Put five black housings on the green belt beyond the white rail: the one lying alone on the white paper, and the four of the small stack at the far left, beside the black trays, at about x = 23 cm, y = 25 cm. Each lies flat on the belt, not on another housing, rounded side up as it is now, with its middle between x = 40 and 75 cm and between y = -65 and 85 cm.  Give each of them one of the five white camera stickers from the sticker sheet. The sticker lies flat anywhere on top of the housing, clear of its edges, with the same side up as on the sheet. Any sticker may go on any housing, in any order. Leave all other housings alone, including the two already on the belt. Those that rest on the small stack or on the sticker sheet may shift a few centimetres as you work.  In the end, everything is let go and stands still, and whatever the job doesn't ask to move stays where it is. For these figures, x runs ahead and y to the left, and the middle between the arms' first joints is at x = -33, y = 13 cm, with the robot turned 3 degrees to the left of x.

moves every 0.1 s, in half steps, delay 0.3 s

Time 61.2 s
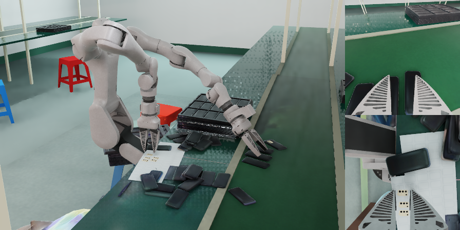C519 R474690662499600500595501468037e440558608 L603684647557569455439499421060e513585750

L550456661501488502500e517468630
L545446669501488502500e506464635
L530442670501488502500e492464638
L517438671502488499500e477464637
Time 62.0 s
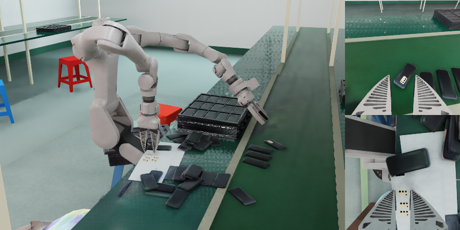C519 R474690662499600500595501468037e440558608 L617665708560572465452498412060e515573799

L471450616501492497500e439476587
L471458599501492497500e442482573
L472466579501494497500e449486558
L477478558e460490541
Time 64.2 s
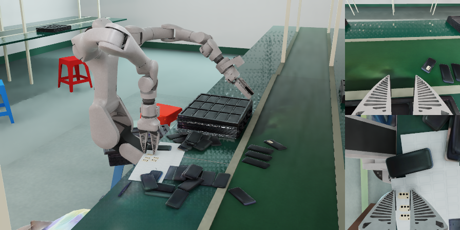C519 R473692663499600501595501468037e441560608 L608649745565570471459500409060e497565829

R502506495
R502504495
R502504495
R503504497
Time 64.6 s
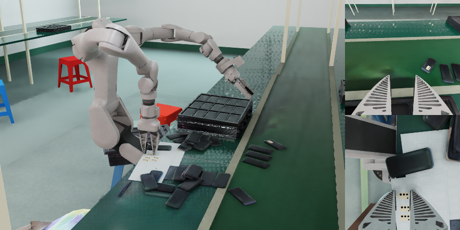C519 R473693663499600501595501468037e441561608 L608649745565570471459500409060e497565829

R503504497
R502502495
R503502497
R503502497
R502502495
R502502495
R503502497
R503502497
R503502497
R502502495497498499495
R502502495497498499495
R503502497500500500494
R501502497500500500494
R499502498500500500494
R497502499498500501494
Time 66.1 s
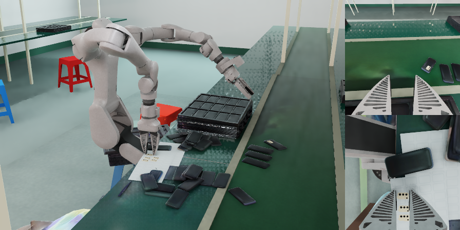C519 R474693662500600500595500468032e441561608 L608649745565570471459500409060e497565829

R497502497498500501494
R497502497500500500495
R499502498500500500494
R499502498500500500495
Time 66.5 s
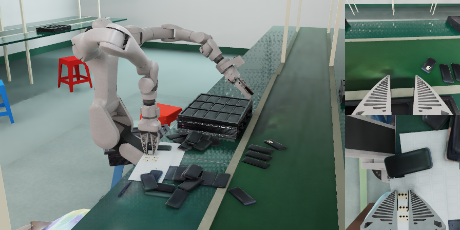C519 R474693662500600500595500469026e442561608 L608649745565570471459500409060e497565829

R497502497500500500495
R497502497500500500507
hold
hold
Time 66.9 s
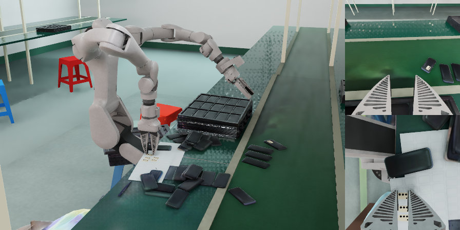C519 R474693662500600500595500468026e441561608 L608649745565570471459500409060e497565829

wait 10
R499500498494500502500
R499500498489500504500
R499500496487500505500
R499500496485500506500
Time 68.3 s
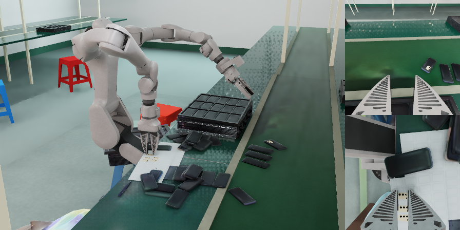C519 R474693662500600500595500468026e442561609 L608649745565570471459500409060e497565829

R499500498485500506500
R499500498485498506500
R497498499487498505500e546474549
R499494498489500504500e539468547
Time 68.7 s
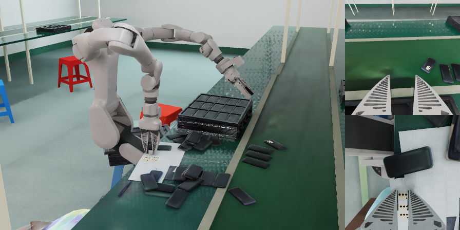C519 R474693662497600491595500468026e451560614 L608649745565570471459500409060e497565829

R506482498492500501500
R505474496
R503480497
R499490498e501484508
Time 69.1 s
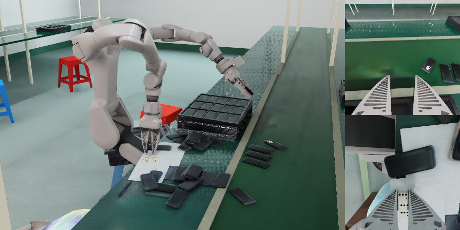C519 R473692662493598484595501468026e459557622 L608649745565570471459500409060e497565829

R497496499e504488509
R496498500
hold
R496500500
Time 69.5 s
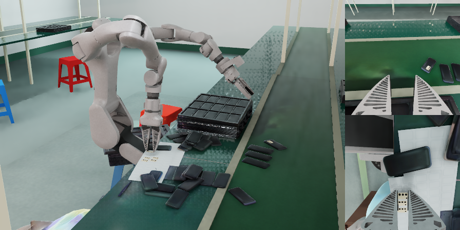C519 R475689662494598482595500468026e459554624 L608649745565570471459500409060e497565829

hold
hold
R501496502499484503500
R505494507501468502500
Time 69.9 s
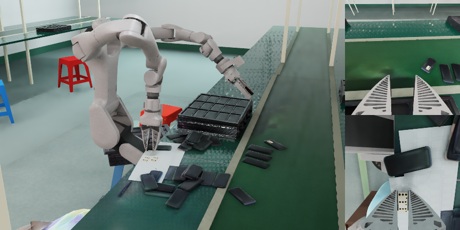C519 R474689662494598482595500468026e459553624 L608649745565570471459500409060e497565829

R508490510500460500500
R504490511500460500500e502470516
R507490512500460500500e502468516
R506490511500460500500
R506492511502462499500
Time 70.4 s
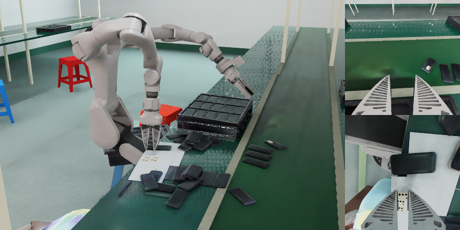C519 R475688663497598481600501492026e459551626 L608649745565570471459500409060e497565829

R506492511502462499500
R506492511500460500500
R506492511500460500500
R507494512500460500500
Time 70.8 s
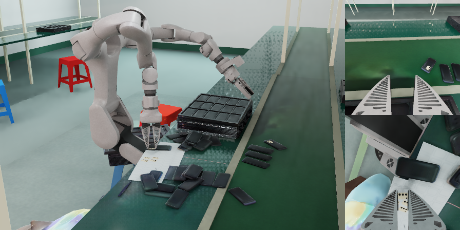C519 R476687665502598482599501516026e459545628 L608649745565570471459500409060e497565829

R507494512500460500500
R505496513500460500500
R504496511500460500500e491476510
R504496511500460500500e490478508
